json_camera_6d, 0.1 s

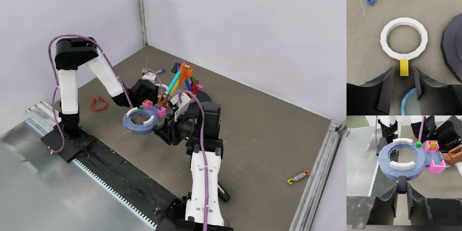R -45 44 735, -82 -26 51, 57 -49 65, 16. L -99 -83 1113, 31 -33 89, 94 24 -24, 39. Camera 776, -1 -68 -73
{"right": {"position": [-0.045, 0.044, 0.735], "rotation": [-0.080, -0.828, -0.555, 0.572, -0.494, 0.655], "gripper": 0.016}, "left": {"position": [-0.099, -0.083, 1.113], "rotation": [0.138, -0.914, -0.382, 0.942, 0.240, -0.236], "gripper": 0.039}}

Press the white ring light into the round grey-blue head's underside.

{"right": {"position": [-0.045, 0.044, 0.735], "rotation": [-0.081, -0.828, -0.555, 0.571, -0.495, 0.655], "gripper": 0.000}, "left": {"position": [-0.099, -0.083, 1.113], "rotation": [0.138, -0.914, -0.382, 0.942, 0.240, -0.236], "gripper": 0.034}}
